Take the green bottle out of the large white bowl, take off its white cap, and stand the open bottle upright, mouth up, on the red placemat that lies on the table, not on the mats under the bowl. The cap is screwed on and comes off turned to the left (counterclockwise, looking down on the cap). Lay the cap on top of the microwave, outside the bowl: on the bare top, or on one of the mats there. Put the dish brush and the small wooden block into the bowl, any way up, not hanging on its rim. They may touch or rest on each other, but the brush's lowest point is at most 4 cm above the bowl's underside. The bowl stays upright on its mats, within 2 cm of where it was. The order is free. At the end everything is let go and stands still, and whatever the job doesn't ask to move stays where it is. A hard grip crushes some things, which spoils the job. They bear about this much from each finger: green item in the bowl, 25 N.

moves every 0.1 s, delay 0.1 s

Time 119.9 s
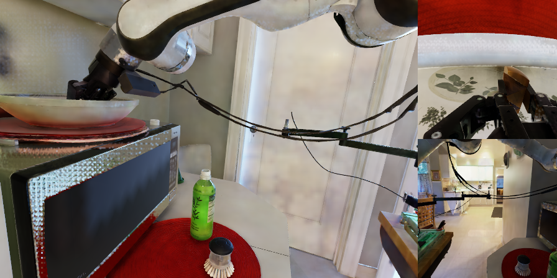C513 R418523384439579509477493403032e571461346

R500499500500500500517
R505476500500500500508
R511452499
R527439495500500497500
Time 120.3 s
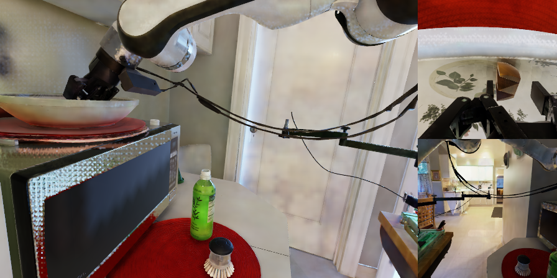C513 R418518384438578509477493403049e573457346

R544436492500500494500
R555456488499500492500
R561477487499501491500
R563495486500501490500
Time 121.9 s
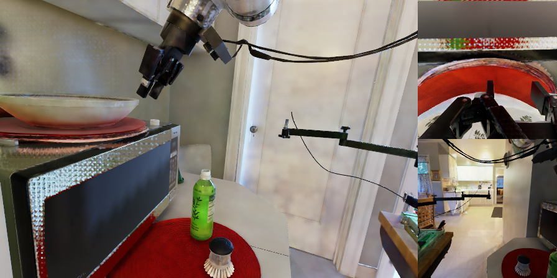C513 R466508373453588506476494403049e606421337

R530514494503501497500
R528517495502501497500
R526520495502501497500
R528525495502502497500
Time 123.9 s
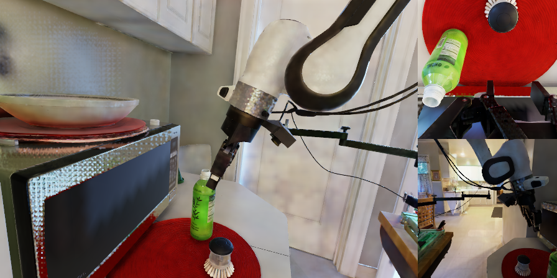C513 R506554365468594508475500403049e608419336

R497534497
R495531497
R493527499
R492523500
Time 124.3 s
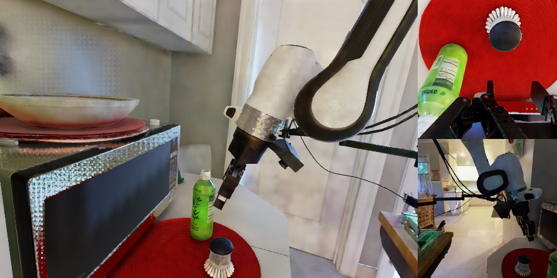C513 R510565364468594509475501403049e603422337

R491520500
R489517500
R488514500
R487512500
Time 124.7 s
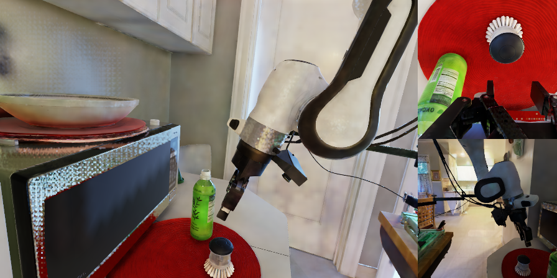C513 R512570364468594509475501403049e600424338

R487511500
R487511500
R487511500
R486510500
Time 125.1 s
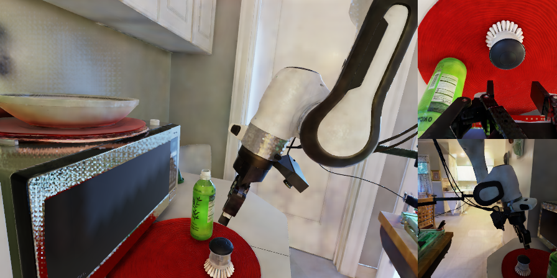C513 R514573363468594509475501403049e598426339

R485507500
R484504501
R484502501
R484502501
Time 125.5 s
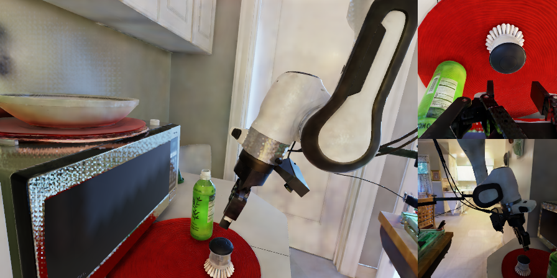C513 R514575363468594509475501403049e597427339

R484502501
R485502501
R487502501
R491502501
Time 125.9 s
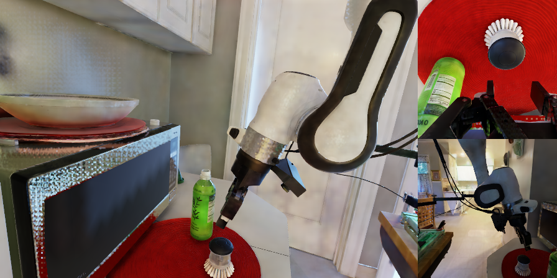C513 R511575363467594509474500403049e596427340

R496502500
hold
hold
R502499499
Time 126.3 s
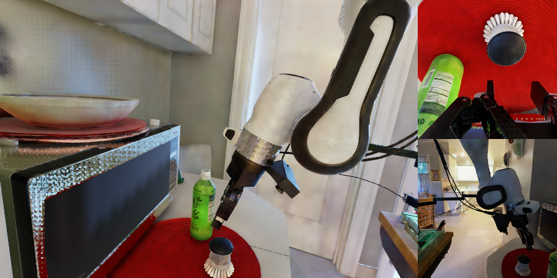C513 R509575364467594509474500404049e594428341

R502498499
R502498499
R502498499
R502498499
R502498500
R502498500
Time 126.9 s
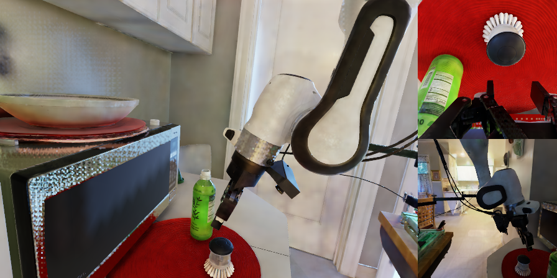C513 R509575363467594509474500404049e594428341

R502498500
R502498500
R502498500
R502498500
R502499500
hold
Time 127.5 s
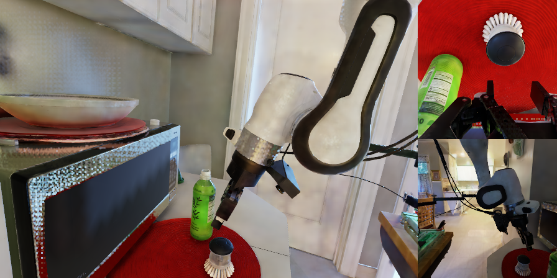C513 R510575363467594509474500403049e595428341

hold
hold
hold
hold
R502509501500500500534
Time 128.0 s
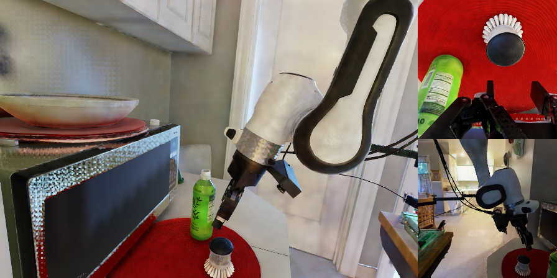C513 R510575363467594509474500403049e595428341

R505518501500500500534
R505531501500500500531
R504540501500500500522
R501541500500500500514
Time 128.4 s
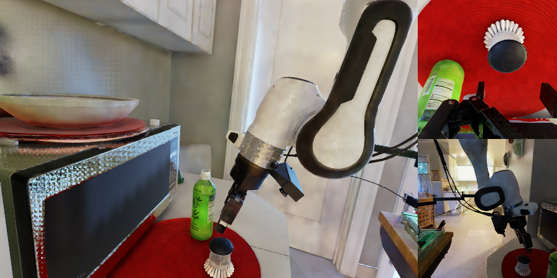C513 R512578363467594509474500403072e594429341

R497539500500500501506
R493534500
R490529501
R489525501
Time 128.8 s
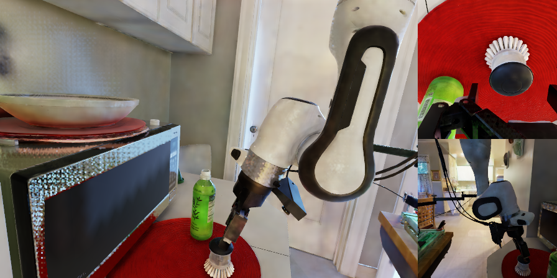C513 R515587363468594509474500403082e588435343

R489521501
R490519501
R491518501
R491518500
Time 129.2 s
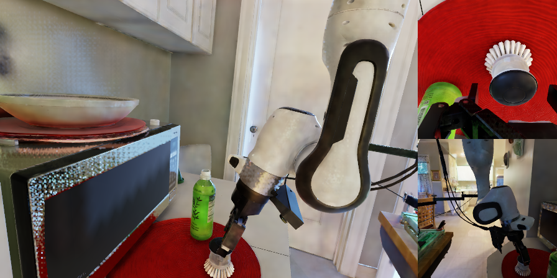C513 R514592363468594509474501403082e584439344

R492518500
R492515500
R492512500
R492510500
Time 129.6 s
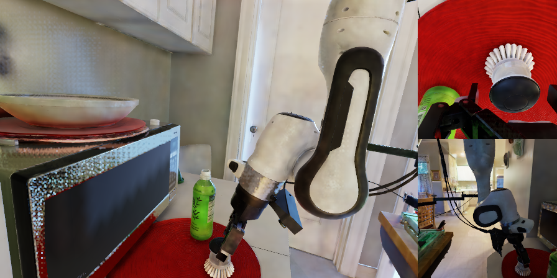C513 R514594363468594509474501403082e583440344

R492508500
R494507500
R496506501
R498504501
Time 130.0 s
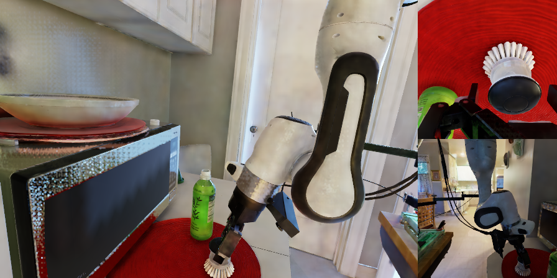C513 R512596363467594509474500404082e582442345

hold
hold
R501498499
R501498499
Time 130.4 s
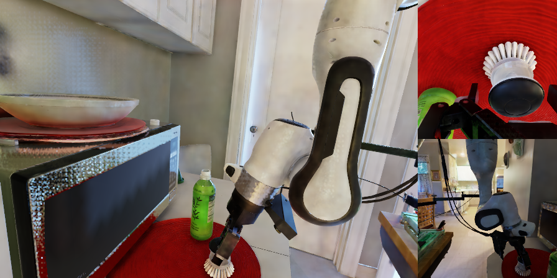C513 R511597363467594509473500404082e581443346

R501498500
R501498500
R501498500
R501498500
R501498500
R501498500
R501498500
R501498500
R501498500
R502499500
R502499500
R503500500
R503500500
R502500500
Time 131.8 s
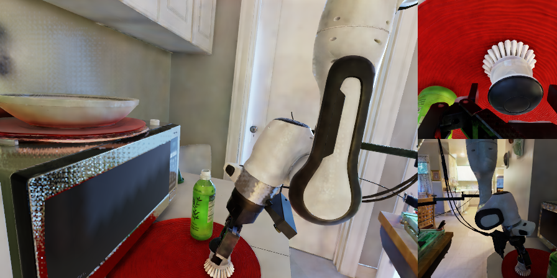C513 R512596363466594509474500403082e581443346

hold
hold
hold
R500500500500500499460
R500500500500500499460
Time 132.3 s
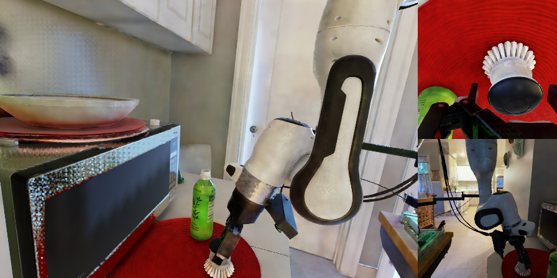C513 R512596363467594509474500403080e581443346

R500500500500500499460
R500500500500500499460
R500501500500500500460
R501501500500500500460
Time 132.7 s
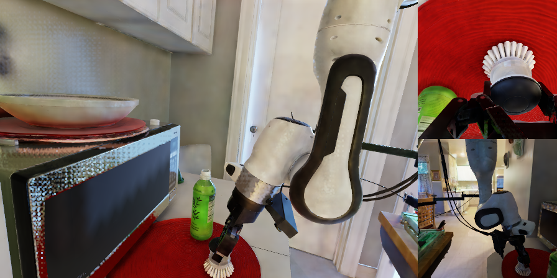C513 R512596363467594509474500403055e581443345

R500501500500500500460
R500501500500500500460
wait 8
R495479502
R490456505
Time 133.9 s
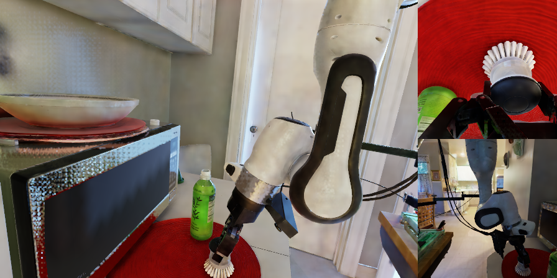C513 R512596363467594509474500403055e583441345

R485434507501502502490
R482418508501502503490
R484412506501503504490
R487412504501504504490
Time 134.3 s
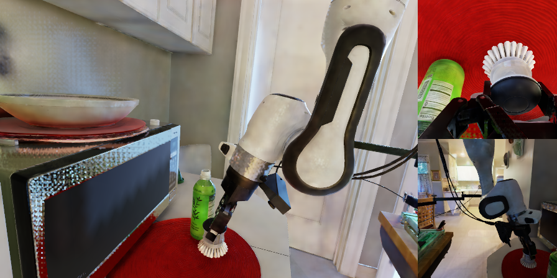C513 R506581366465593510474501403055e589434343

R488415504500505503490
R488417503500506504490
R485419503499507504490
R482421504499507504490
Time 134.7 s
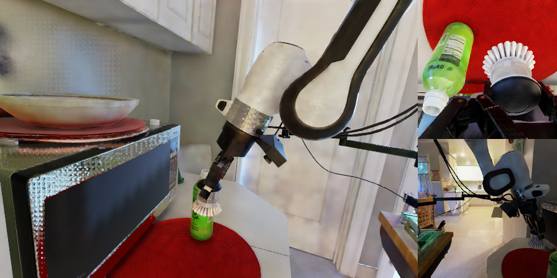C513 R501554370463592513471502404055e604422336

R477422506500506504490
R473422509500506504490
R469424511500506504490
R466425512501505505490
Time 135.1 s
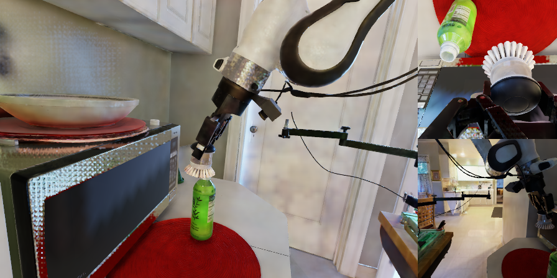C513 R495532372460591515467501405055e614416334

R462428514501505505490
R459430515501505504490
R454434517501505504490
R449437520501506504490
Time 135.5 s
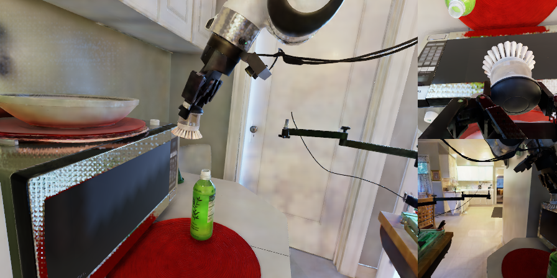C513 R485512377457589517465501406055e618415334

R441444523501506504490
R433453526501506504490
R432468526501505504490
R432480525500505503490
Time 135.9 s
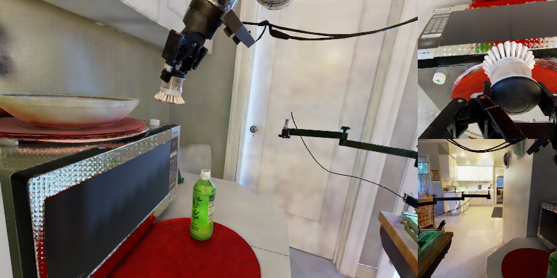C513 R474496382455587520462502408055e614416334

R435488523500505503490
R448494516499504503490
R448496515499503503490
R447498516499503503490
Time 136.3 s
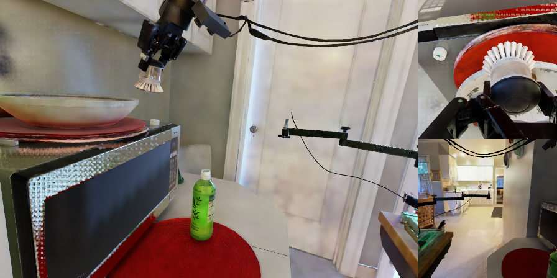C513 R460492389454586523459503409055e601423336

R443497518499503504490
R451498514498503504490
R449502514498503504490
R447504514498502504490
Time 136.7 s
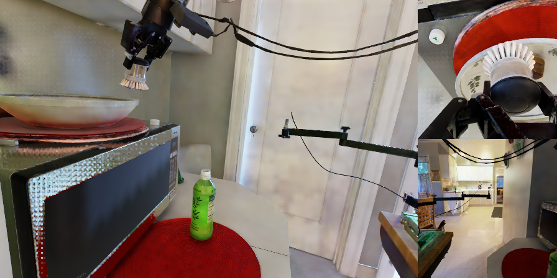C513 R449492394454585526457503410055e592430338

R442505516498503504490
R451504512498502504490
R454515512498502505490
R456525511498503505490
